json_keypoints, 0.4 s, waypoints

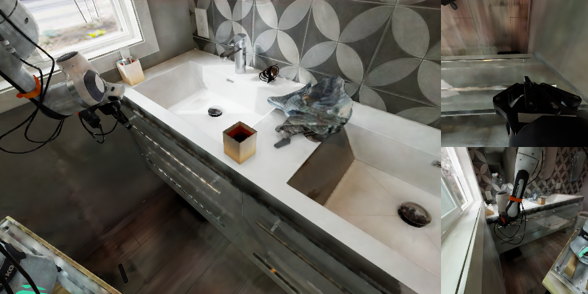R 555 216 -122, 22 -4 -97, 30 95 3, 0. Camera 118 -495 448, 61 36 -71, 46 -89 -6
{"arm": {"points": [528.5, 220.6, -5.1, 552.1, 206.6, -122.3, 558.1, 225.9, -121.7]}}

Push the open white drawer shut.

{"arm": {"points": [535.8, 212.4, -10.3, 556.4, 196.1, -127.8, 562.0, 215.3, -127.8]}}
